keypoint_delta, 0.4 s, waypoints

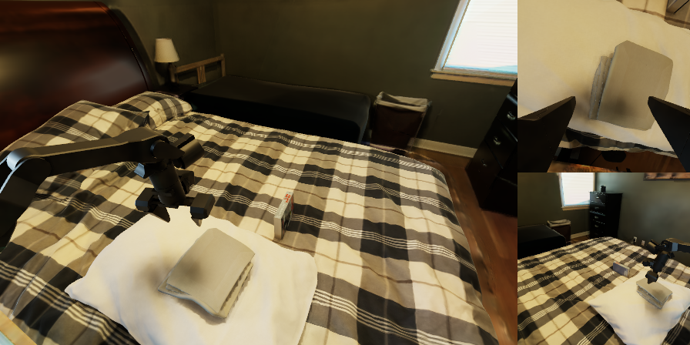R -190 471 481, 9 99 13, 97 -6 -22, 86. Camera 697, 1 55 83, 100 -1 0

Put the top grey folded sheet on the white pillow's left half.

R533564510465494451478512470
